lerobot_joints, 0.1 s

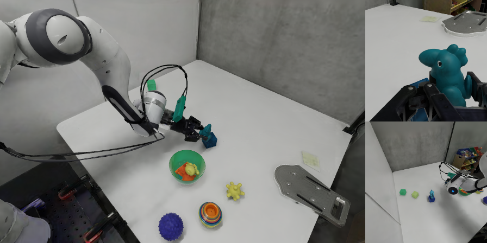R joints 27 58 -21 -99 -94 134 -20, 700 -79 114, 55 -76 -35, -81 -58 -3, 46. Camera 195 -399 750, 53 49 -69, 69 -72 2
{"j1.pos": 27.1, "j2.pos": 58.2, "j3.pos": -21.5, "j4.pos": -99.2, "j5.pos": -94.4, "j6.pos": 133.6, "j7.pos": -20.3, "grip.pos": 52}

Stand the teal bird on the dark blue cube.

{"j1.pos": 28.5, "j2.pos": 65.3, "j3.pos": -22.7, "j4.pos": -90.5, "j5.pos": -95.3, "j6.pos": 127.4, "j7.pos": -19.5, "grip.pos": 6}
